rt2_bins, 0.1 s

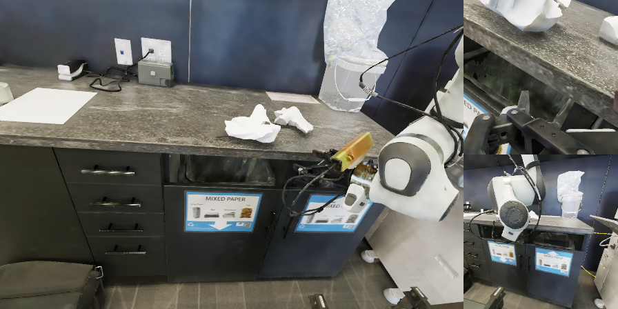R 575 52 -2, 84 46 -29, 53 -81 25, 88. Camera 28 382 368, 82 -15 -55, -10 -99 13

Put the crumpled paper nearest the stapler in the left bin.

0 130 138 137 120 123 137 1
